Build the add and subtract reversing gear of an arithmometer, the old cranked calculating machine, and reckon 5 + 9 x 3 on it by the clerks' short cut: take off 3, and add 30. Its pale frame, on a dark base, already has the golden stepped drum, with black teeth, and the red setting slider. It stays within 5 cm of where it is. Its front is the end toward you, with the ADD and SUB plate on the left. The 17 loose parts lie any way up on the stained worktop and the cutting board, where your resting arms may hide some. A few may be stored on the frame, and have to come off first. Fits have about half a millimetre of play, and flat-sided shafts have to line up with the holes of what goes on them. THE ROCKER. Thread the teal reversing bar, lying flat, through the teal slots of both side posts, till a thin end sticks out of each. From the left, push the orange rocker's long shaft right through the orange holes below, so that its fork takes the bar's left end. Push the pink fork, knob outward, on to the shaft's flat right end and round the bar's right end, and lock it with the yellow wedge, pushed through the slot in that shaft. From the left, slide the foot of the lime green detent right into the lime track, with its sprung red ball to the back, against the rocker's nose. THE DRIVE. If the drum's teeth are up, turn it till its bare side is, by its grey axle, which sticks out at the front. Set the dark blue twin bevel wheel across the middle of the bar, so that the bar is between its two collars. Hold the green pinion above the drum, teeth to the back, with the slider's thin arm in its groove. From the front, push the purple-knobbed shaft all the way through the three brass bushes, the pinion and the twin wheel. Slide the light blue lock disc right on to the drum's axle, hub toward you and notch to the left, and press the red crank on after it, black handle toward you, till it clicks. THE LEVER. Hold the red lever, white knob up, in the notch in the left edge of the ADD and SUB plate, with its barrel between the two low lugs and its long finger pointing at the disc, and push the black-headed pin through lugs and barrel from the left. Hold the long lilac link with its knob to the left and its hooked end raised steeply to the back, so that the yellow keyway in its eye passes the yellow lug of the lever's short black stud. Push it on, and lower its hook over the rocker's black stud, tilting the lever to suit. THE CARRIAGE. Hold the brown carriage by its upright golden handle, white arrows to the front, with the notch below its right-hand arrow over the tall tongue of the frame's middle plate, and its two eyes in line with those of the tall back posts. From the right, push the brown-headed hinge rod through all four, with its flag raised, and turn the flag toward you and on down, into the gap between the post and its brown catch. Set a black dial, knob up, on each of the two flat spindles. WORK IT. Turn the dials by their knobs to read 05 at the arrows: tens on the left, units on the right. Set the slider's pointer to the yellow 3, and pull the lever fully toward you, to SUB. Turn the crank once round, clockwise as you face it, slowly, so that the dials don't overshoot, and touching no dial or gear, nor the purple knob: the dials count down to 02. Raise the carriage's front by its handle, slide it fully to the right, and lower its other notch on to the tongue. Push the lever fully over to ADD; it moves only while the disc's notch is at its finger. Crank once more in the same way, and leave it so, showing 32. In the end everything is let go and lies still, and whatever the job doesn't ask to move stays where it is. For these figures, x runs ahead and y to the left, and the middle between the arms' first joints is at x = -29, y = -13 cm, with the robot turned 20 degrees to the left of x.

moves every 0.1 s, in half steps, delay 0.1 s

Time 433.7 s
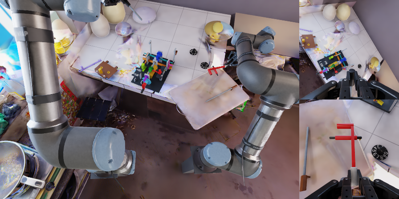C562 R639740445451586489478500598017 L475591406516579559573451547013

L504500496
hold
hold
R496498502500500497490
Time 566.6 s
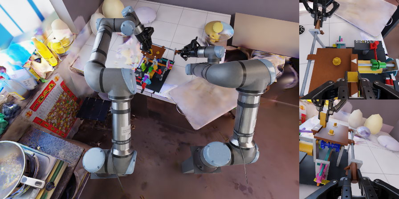C562 R550731474428549550540470587017 L499721464543588480457501410021

R501500501536500484490
R501500501537500482490
R501498501537502482490
R501498501537502482490
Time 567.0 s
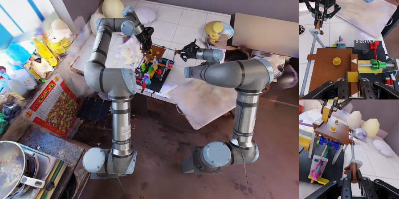C562 R550730474431545557537455581017 L499721464543588480457501410021

R501498501534502482490
R501498501534500482490
R501498501534500482490
R501498501536500484490
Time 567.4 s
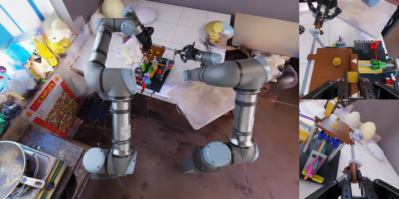C562 R551730474435541564534441573017 L499721464543588480457501409021

R501498501528500487490
R501498501519500490490
R501500501511500494490
R501500501505500497490
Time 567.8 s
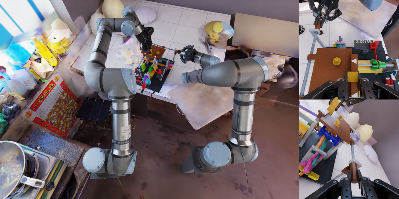C562 R551730474437537568530431566017 L499721464543588480457501409021

hold
hold
hold
hold
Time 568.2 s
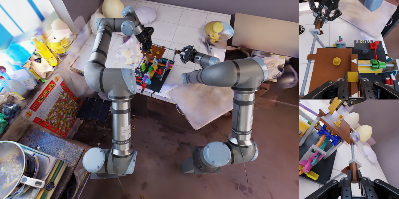C562 R551730474437537569529429564017 L499721464543588480457501409021

R500500500500500500514 L500500500500500500514
R500500500500500500509 L500500500500500500509
R500500500500500500509 L500500500500500500509
R500500500500500500508 L500500500500500500509
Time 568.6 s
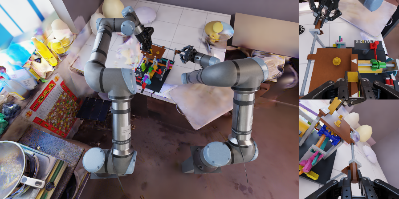C562 R551730474437537569529429564018 L499721464543588480457501409024

R500500500500500500508
hold
hold
hold
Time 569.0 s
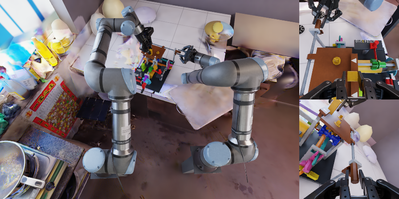C562 R551730474437537569529429564026 L499721464543588480458501409030

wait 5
R509494492 L496492502
R516490485 L492482503
R523486475 L488474505
R527482470 L485468508
R525482469 L482470508
R530484476500498494500 L481466510
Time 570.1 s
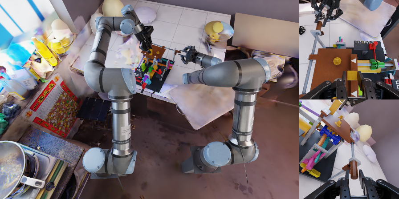C562 R553729472437537569529430565026 L499718465543588480457501410030

R533490481498496490500 L478464510
R536494487496496486500 L478460510
R535496491495496485500 L478460510
R533504502493494481500 L482470508
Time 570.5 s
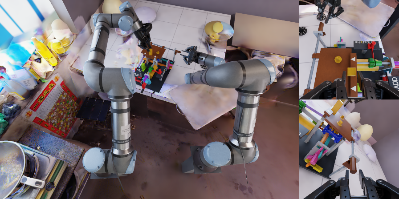C562 R557728470438539568526429565026 L496714466543588480457501410030

R529510512492492476500 L488480505
R528516522490490472500 L492488503
R526514525490492472500 L495494503
R526516528490490472500 L496498502
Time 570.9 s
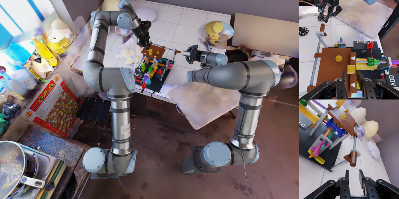C562 R561730471440547564518430569026 L495711466543588480457501410030

R524518530488490471500 L496500502
R526518531488490471500
R524518530490490472500
R524518530488490471500
